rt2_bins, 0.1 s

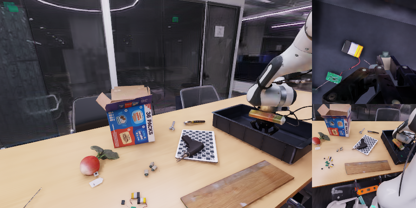R 471 -402 33, -1 0 -100, 98 22 -1, 18. Camera 106 480 506, 83 -46 -32, -49 -87 -2

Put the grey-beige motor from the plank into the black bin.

0 128 128 128 128 128 128 255
